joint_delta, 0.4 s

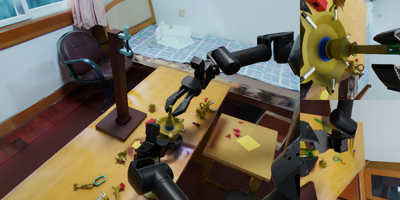R joints -56 -64 70 -114 -60 13 31, 450 -22 179, 18 89 -42, 98 -20 0, 31. L joints -24 22 -31 -78 12 7 -62, 454 -41 33, 8 -94 -35, -100 -9 2, 91. Camera 149 592 760, 43 -66 -61, -84 -55 0

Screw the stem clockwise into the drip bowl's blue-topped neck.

R454590512674566440750495 L500500500500500500500459
